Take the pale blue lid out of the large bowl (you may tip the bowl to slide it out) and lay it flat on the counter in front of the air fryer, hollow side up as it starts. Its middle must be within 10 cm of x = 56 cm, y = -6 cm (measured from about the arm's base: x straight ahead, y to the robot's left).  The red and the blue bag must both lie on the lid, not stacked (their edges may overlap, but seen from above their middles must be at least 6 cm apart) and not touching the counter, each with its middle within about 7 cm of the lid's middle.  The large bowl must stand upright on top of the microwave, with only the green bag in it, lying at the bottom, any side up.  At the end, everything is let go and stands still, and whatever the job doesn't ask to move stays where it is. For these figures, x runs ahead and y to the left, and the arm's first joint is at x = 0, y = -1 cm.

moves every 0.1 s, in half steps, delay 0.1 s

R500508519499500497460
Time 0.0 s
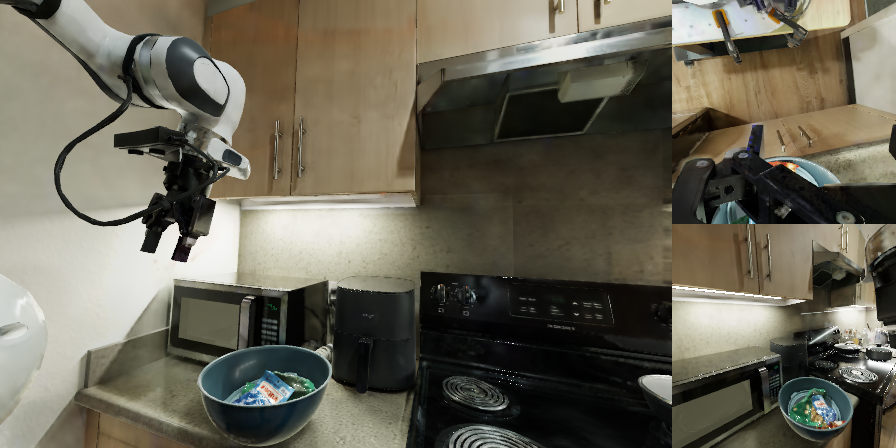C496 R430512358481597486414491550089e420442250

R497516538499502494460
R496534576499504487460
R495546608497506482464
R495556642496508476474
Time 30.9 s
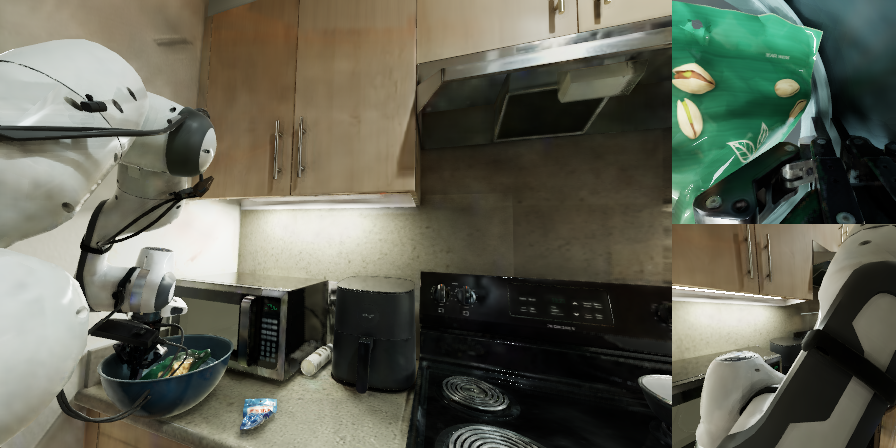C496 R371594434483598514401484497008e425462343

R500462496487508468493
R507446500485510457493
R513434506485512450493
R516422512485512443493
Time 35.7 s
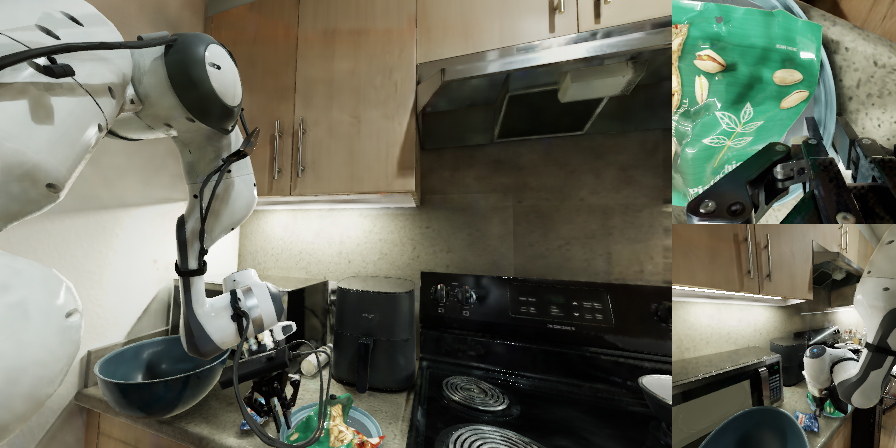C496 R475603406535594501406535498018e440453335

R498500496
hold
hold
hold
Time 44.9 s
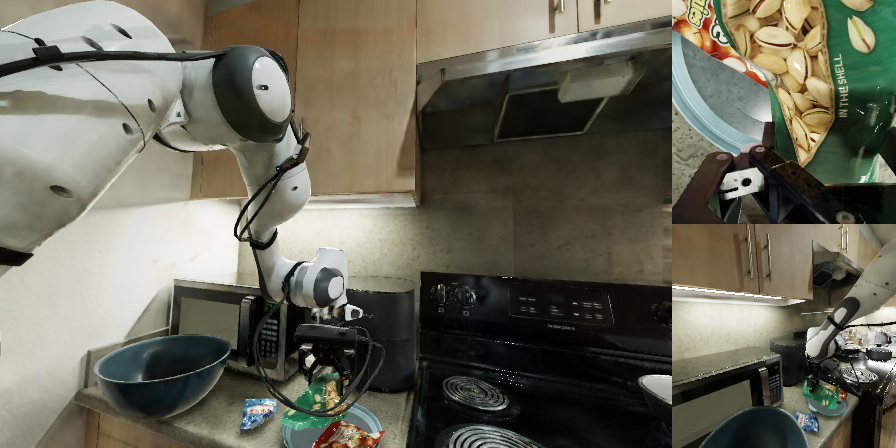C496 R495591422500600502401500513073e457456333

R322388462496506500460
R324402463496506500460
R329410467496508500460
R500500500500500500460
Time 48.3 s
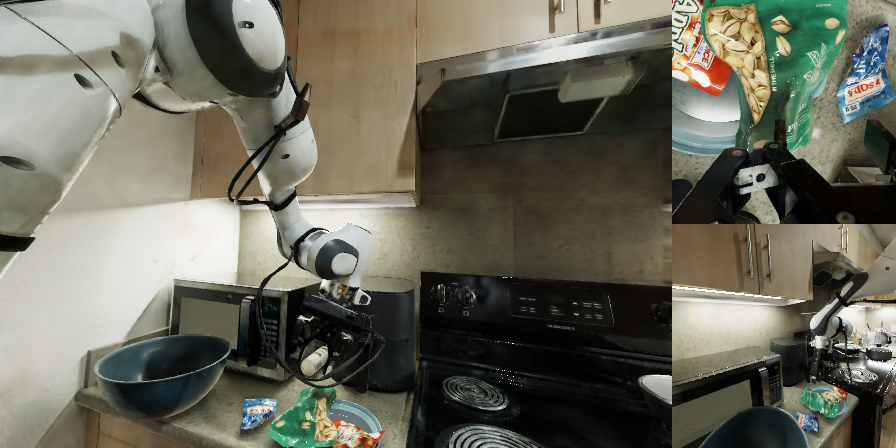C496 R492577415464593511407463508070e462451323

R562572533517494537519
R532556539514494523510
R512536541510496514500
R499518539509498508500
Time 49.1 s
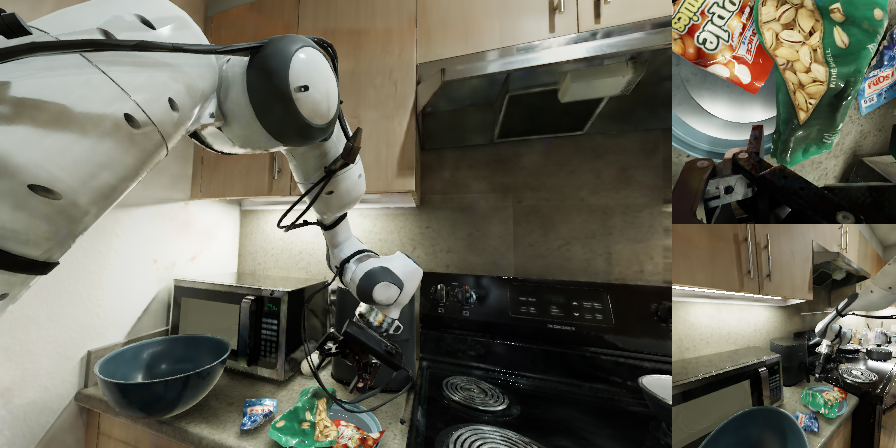C496 R500585418451586515413450503089e475461327

R502512511
R504510505
R502506501
hold
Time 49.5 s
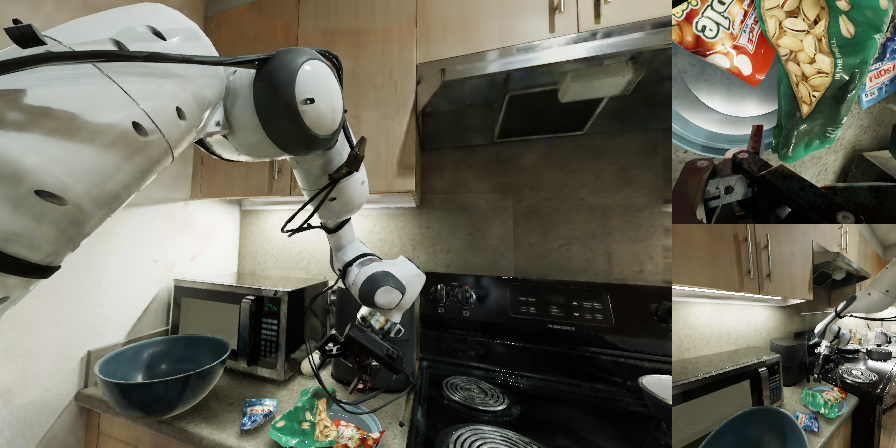C496 R500586420449584517415448502089e476463328

hold
R498496499
R498496499
R499496497
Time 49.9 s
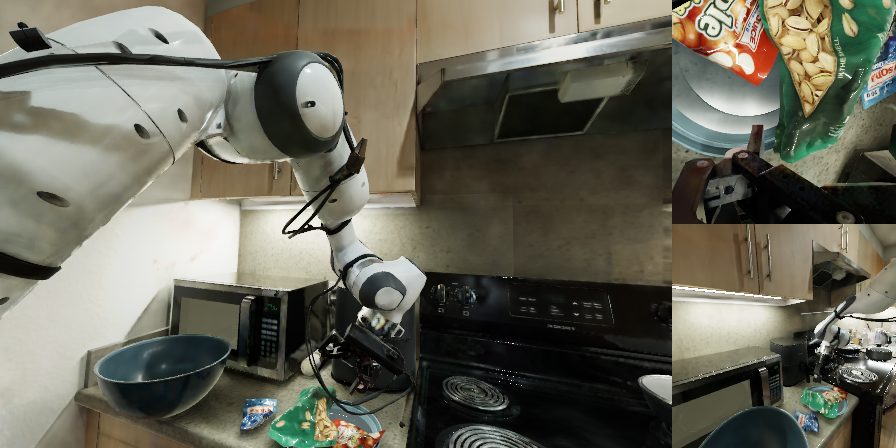C496 R500587420449584517415448502089e476463329

R500496496
R500496496
R499496497
R498496496
R498496496
R485516502
R471534505
R462550507
R463560510
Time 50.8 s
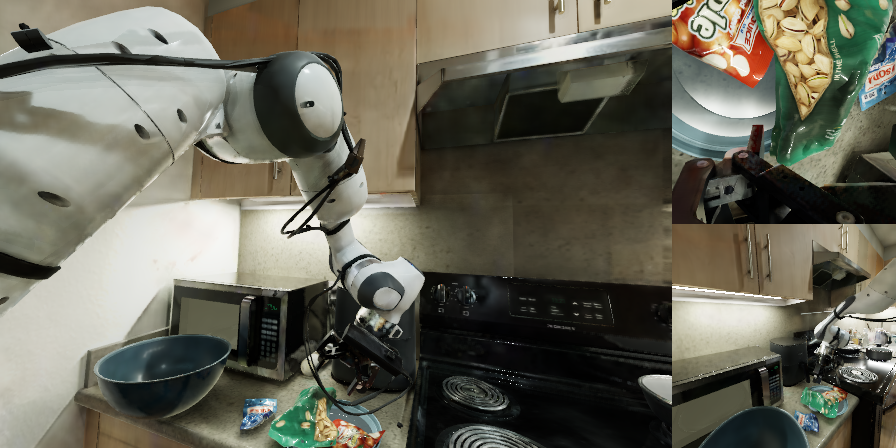C496 R498587420448584516415448502089e476463329

R470564514
R474564514
R481554514
R484546514
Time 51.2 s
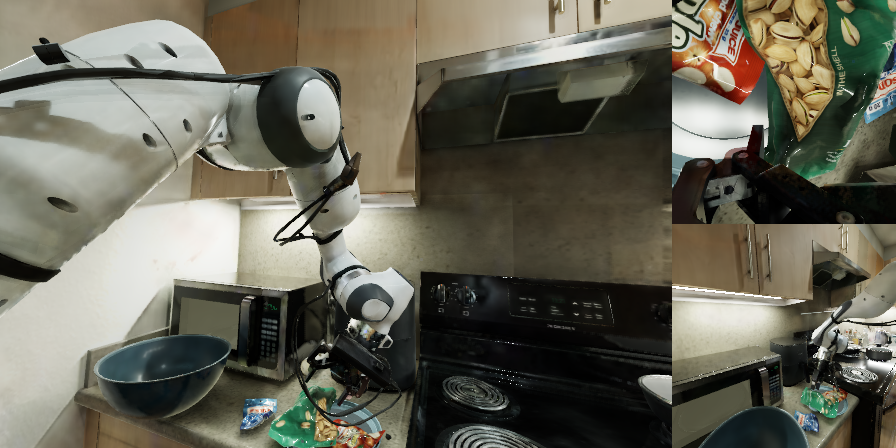C496 R493594421448584515415447502089e475465331

R487540513
R490538512
R492532512
R496526510
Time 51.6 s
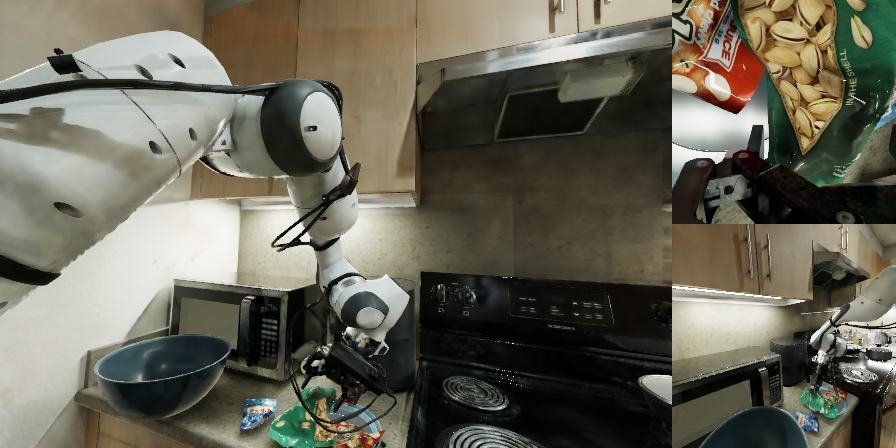C496 R491598421448584515415447503089e475467333

R499520509505500496460
R499516509505500496460
R498514506504500498460
R498510503503500499460
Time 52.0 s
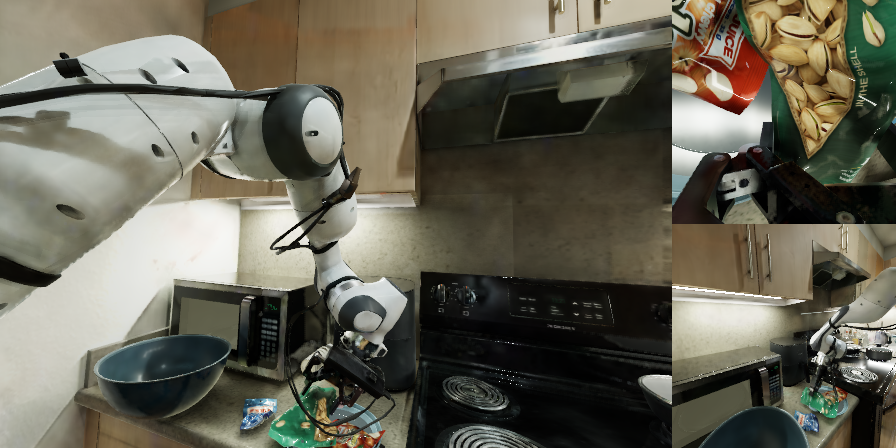C496 R490600423450585516414449502067e476468334

R500506500502500501460
R501506498500500500460
R501506498500500500460
R501504498500500500460
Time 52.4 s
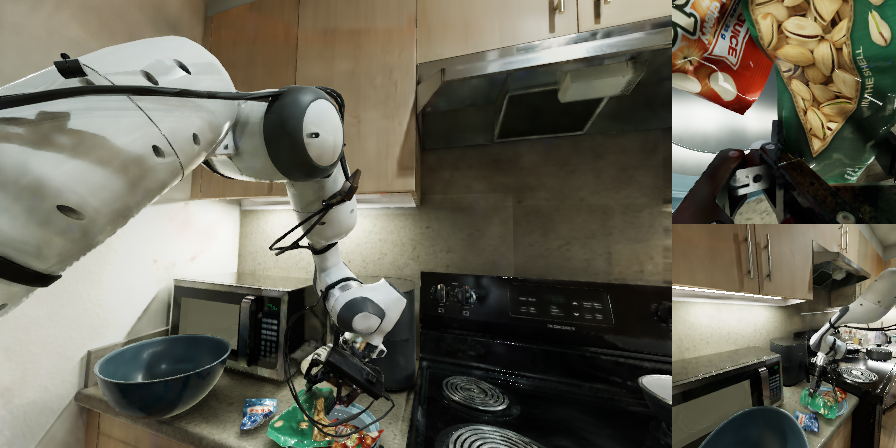C496 R490600423450585517414449502064e476468334

R501504498
R501504498
R501504498
R501504498
R501504498
R501504498
R501504498
R501504498
R501504498
R501504498
R499504497
R499504497
R499504497
R499504497
R499504497
R499504497
R499504497
R499504497500500500518
R499504497500500500518
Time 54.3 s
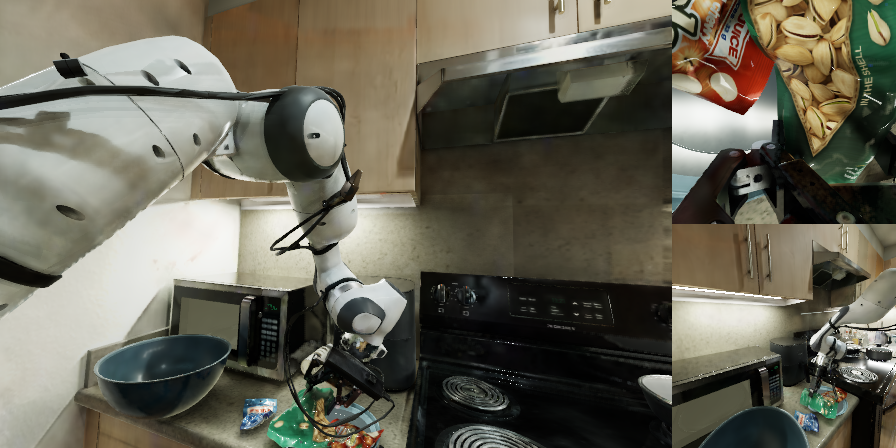C496 R490600423450585517414449502063e476468334

R499504497500500500518
R500500500500500500511
R503494499
R503494499
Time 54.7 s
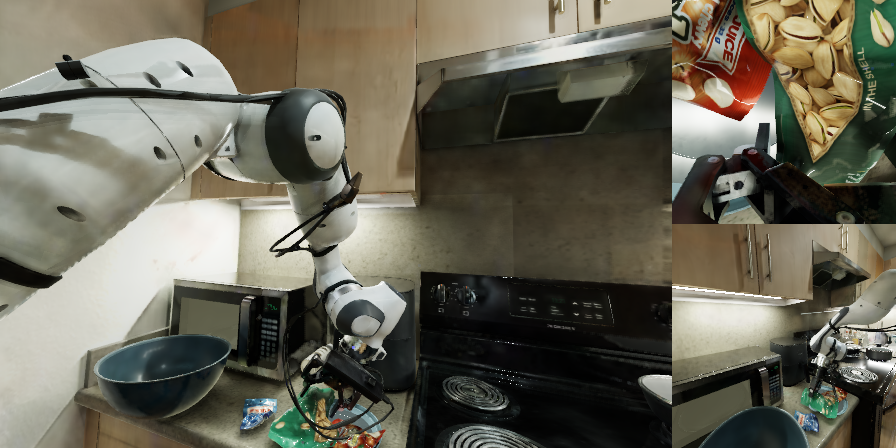C496 R490602423450585517414449502080e476469334

R502494501
R502494501
R502494501
R502494501
R502494501
R502494501
R501498503
R501500506498500499500
R502502508
R501504510497500498500
R501504510
R501504510
R501504510
R502506508
R500506507
R500504504
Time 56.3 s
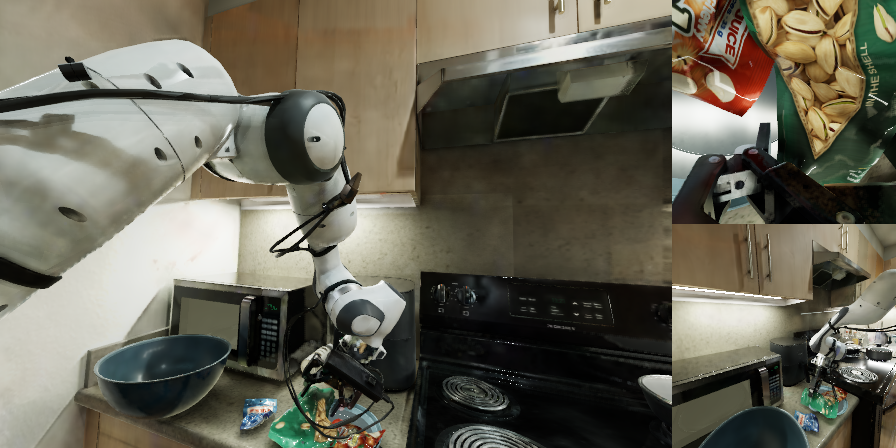C496 R490602424450585517414449501080e476469334

R499504502
hold
R499504497
R499504497
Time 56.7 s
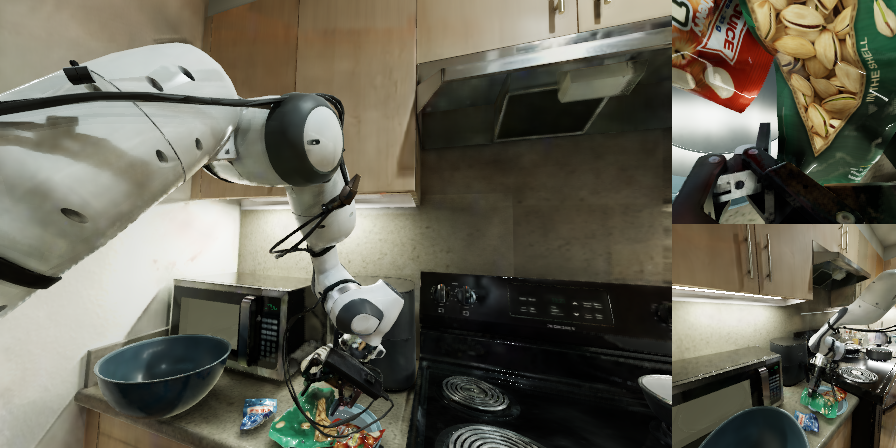C496 R490602424451586516413450502080e476469335

R499504497
R499504497
R499504497
R499504497
R499504497
R499504497500500500460
R499504497500500500460
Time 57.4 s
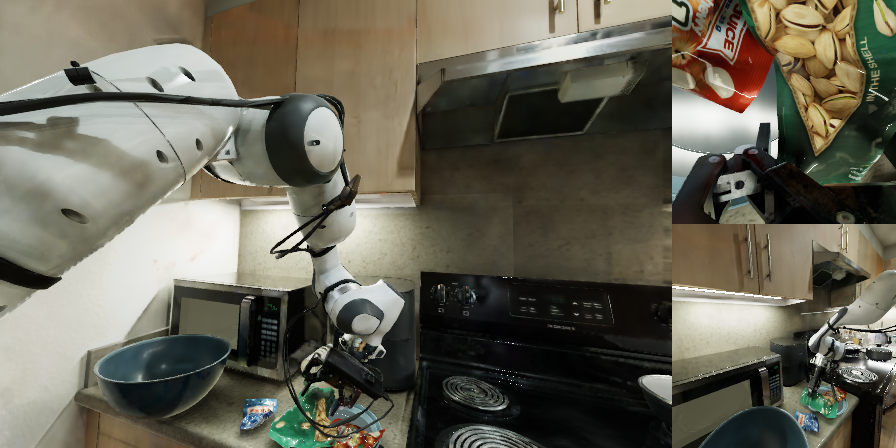C496 R490602424451585516414450502079e476469335

R498504496500500500460
R496504495500500500460
R495504497500500500460
R495504497500500500460
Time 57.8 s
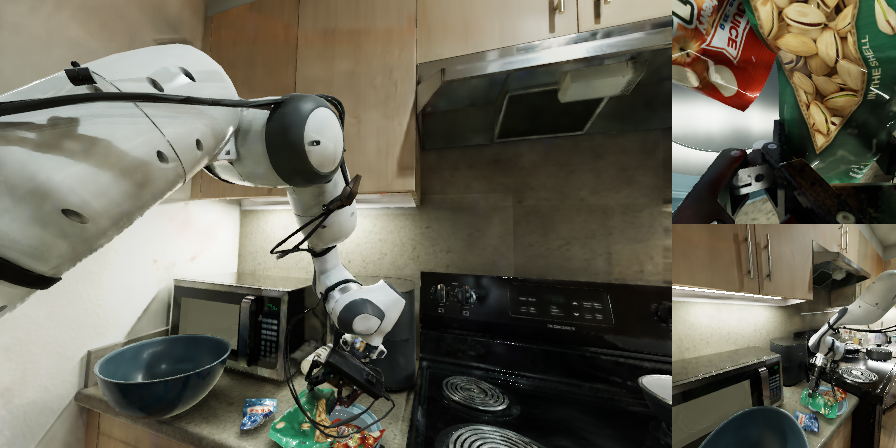C496 R491602424451586516414450502062e476469335

R495502497500500500460
R495502497
R495502497
R495502497
R495502497
R495502497
R495502497
R495502497
R495502497
R495502497
R495502497
R495502497
R495502497
R495502497
R495502497
R495502497
R495502497
R495502497
R495492497
R495480497
R493462496
R490444494
R480410490
R471376486
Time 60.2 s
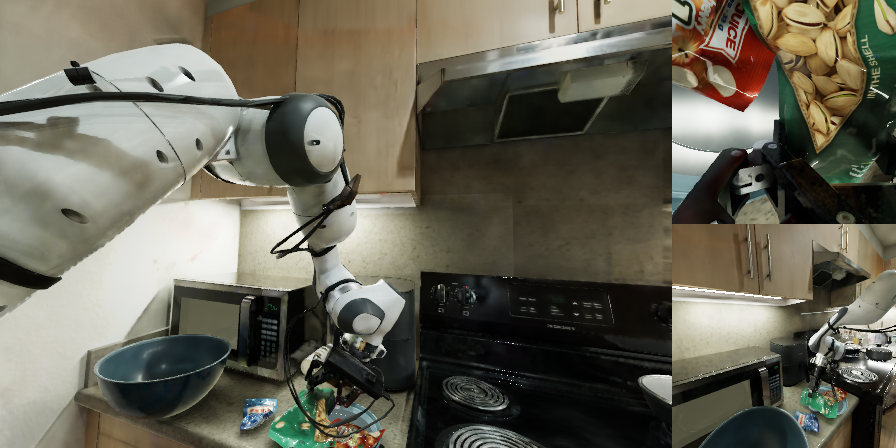C496 R491600424450585516414449502061e475467334

R440354483
R411346476
R375350470
R352360464
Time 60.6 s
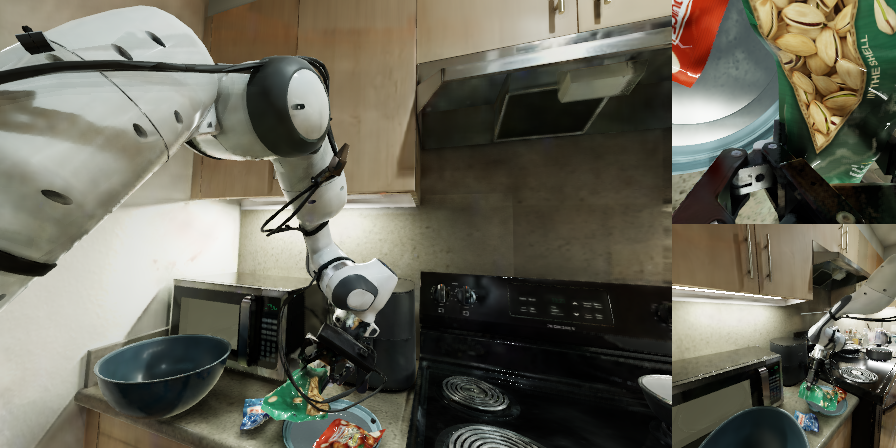C496 R484587424450585515414449502061e470460330

R338372468
R333382472500506496490
R333402486500510493490
R335418501500514488490
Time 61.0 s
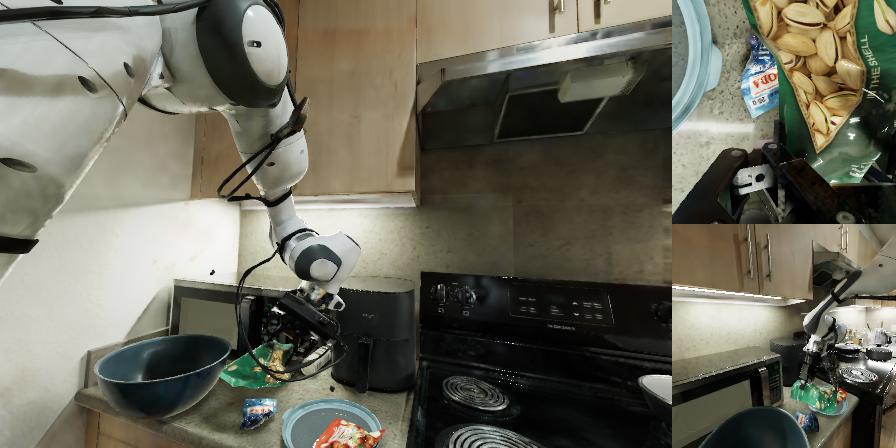C496 R460572423450585513414449502061e457449323

R336438519501518487490
R339454532500522486490
R342468543500524486490
R347476549501524484490
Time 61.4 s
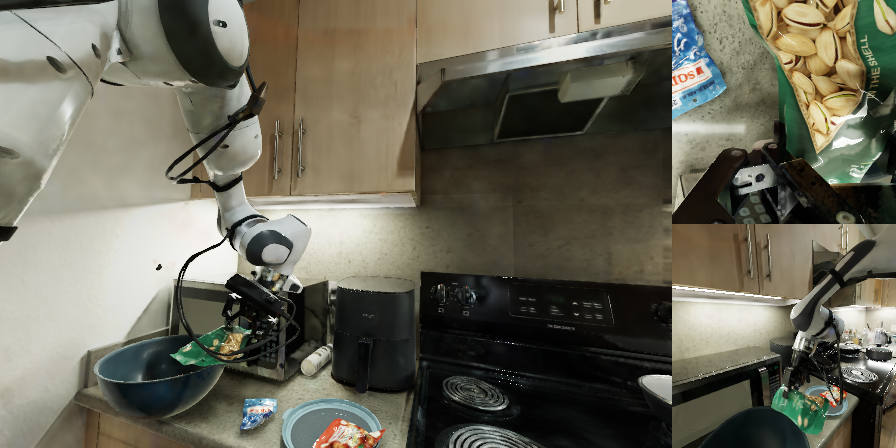C496 R434566428455588514412454508061e446444320

R354484554499522483490
R355492559499522483490
R380536558499518487490
R405576556501516491490
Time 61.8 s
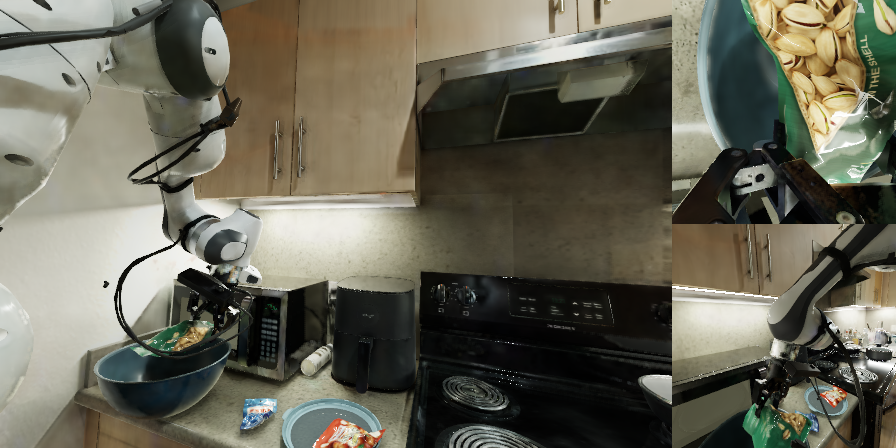C496 R410566434465592515409462518061e439445324

R451618543500512496490
R486642534501508498490
R504628527
R510606525
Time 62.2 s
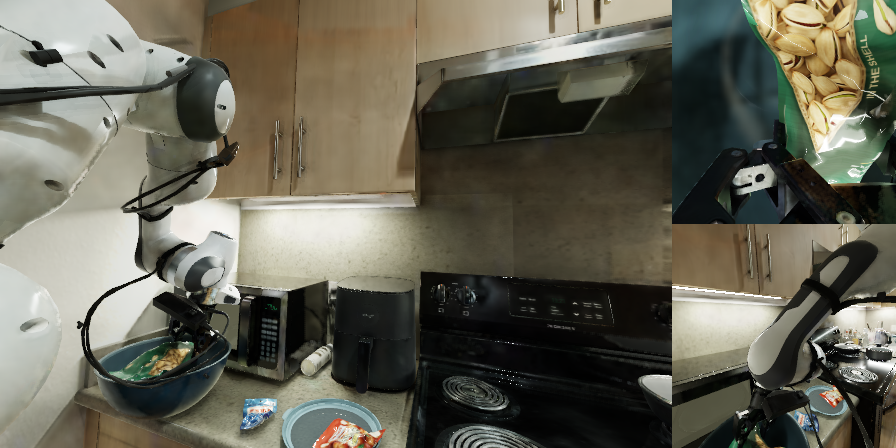C496 R400584437468594515409465523061e437453335

R505564525
R503534525507498500490
R501514524508498498490
R500506522508498498490
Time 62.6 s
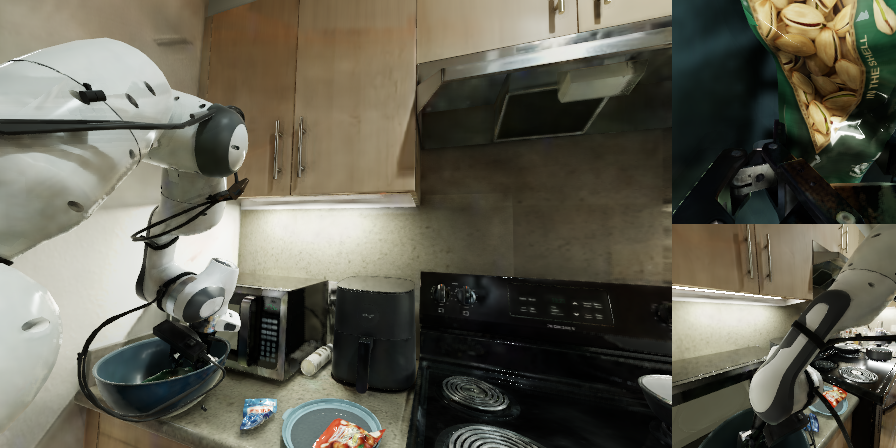C496 R401599438468594515410465526061e439462344

R501498517508496498490
R503498514507496497490
R503496514507496497524
R504496512507496497524
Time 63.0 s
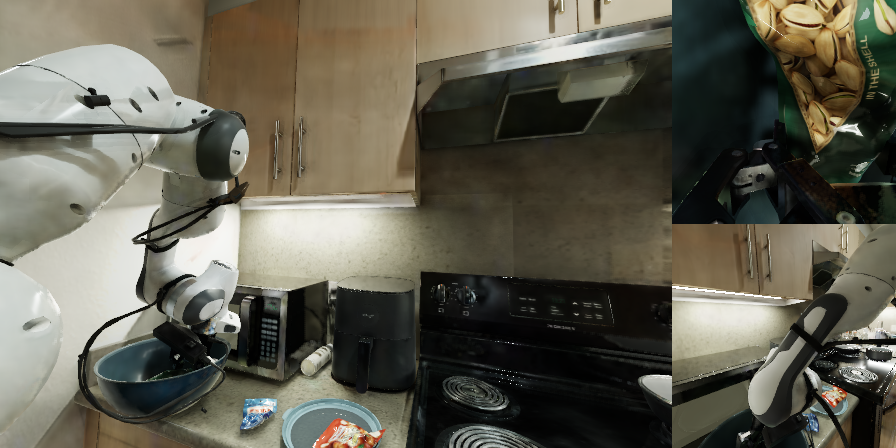C496 R400600439468593515410465526061e439463345

R504496512507496497524
R504494512507496497517
R502488511506498499508
R504486509
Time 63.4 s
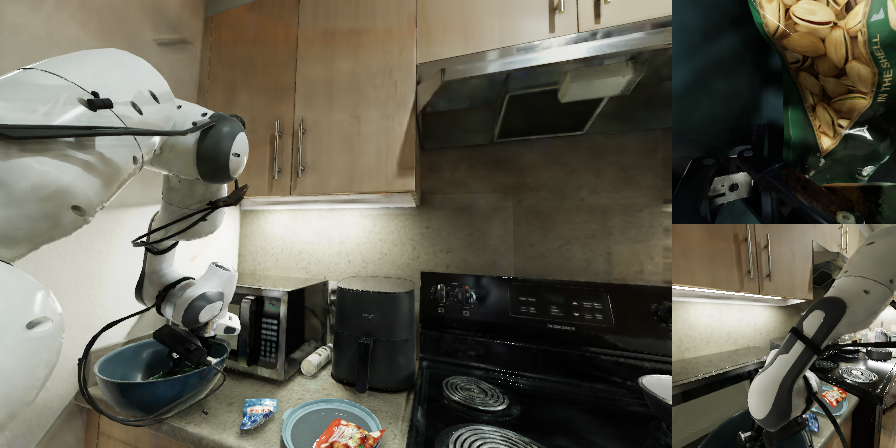C496 R401601440469593517409465524085e439464345

R502486504
R503490499
R502492497
R502492494
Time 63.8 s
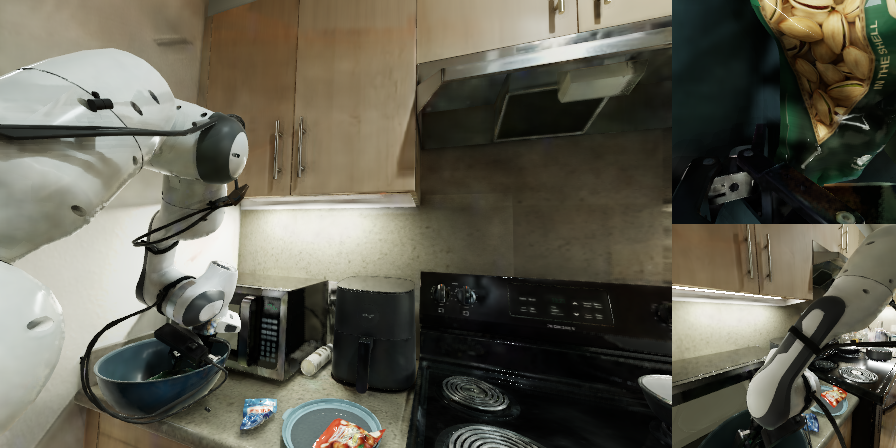C496 R401600441469593518409465523085e439464345

R502494494
R502494494
R502496494
R501498491
R501500491
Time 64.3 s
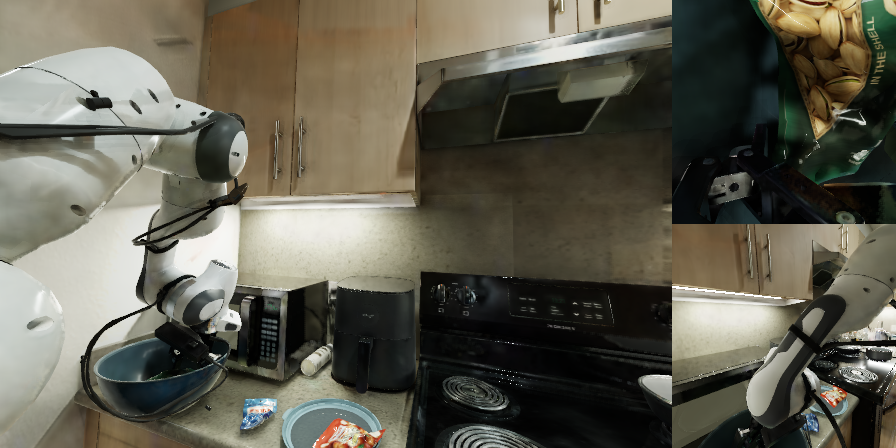C496 R401599441469593518409465523085e439463345

R500500493
R500500496
hold
hold
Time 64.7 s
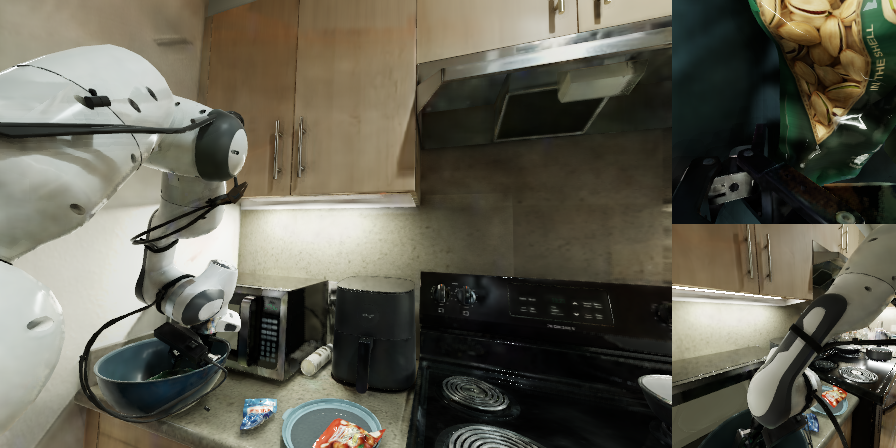C496 R401599441469593518409465523085e438463345

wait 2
R500482500
R500464500
R499440497
R498420492
R503392481
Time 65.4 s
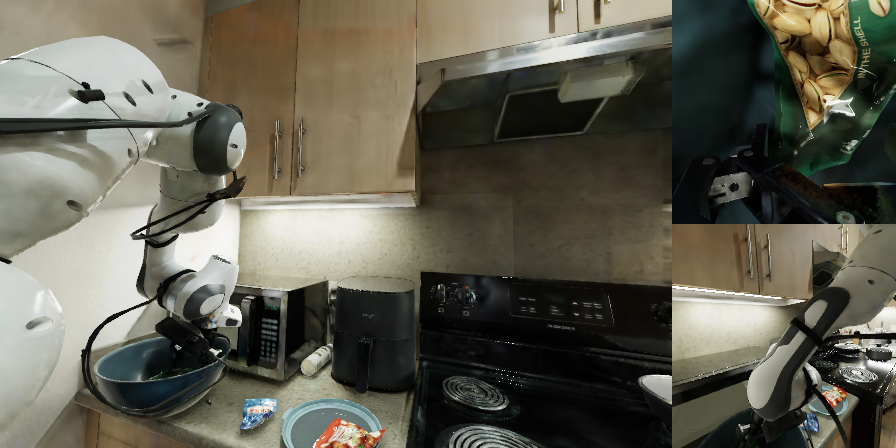C496 R401594441469593518409465523085e438460342

R507370471496504500500
R527368439486514496460
R548374410478526493460
R572402380471538489460
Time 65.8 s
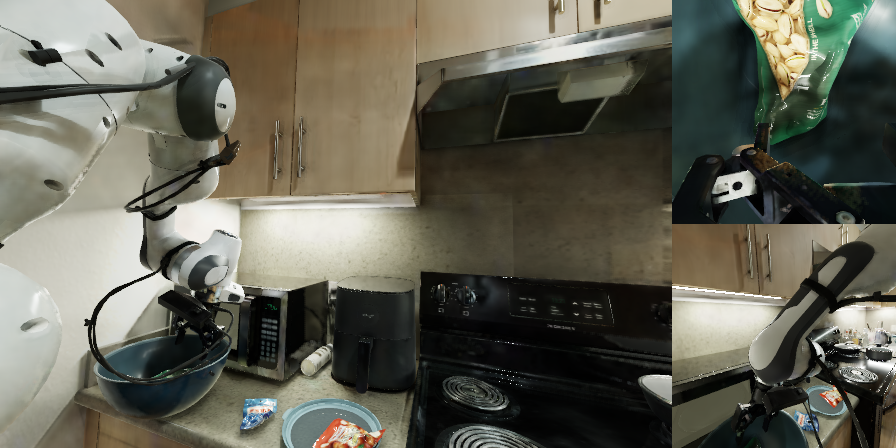C496 R404575437469594516410466526072e436449330

R590426363466546486469
R595460359476550489479
R596486362488552492489
R578508381502546497500
